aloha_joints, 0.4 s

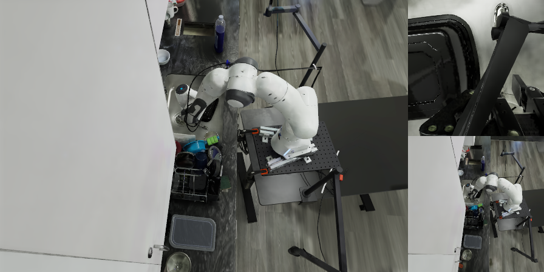R joints -15 53 -14 -107 13 150 -3, 482 -293 -98, -17 -1 -99, 55 83 -10, 25. Camera 528 568 1369, -6 -45 -89, -99 11 1
[-0.267, 0.932, -0.237, -1.867, 0.218, 2.620, -0.053, 0.28]

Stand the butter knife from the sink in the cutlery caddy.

[-0.291, 1.016, -0.212, -1.803, 0.225, 2.649, -0.064, 0.29]
